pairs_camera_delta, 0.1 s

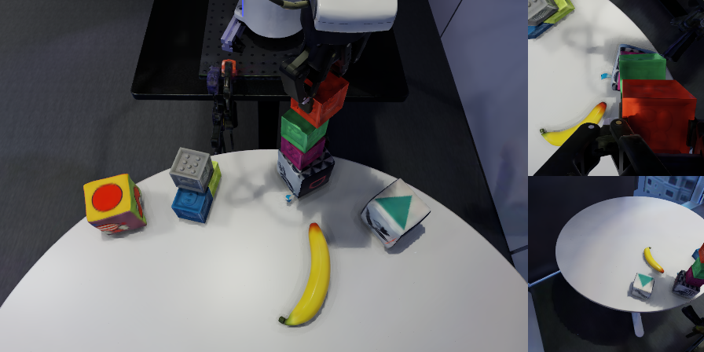R 76 -114 470, 0 46 89, 74 -60 31, 49. Camera 615, 0 -45 -89

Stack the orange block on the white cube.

position x=+30 y=+15 z=-12 rotation rx=+0.4 ry=+0.7 rz=+0.8 grip=-40
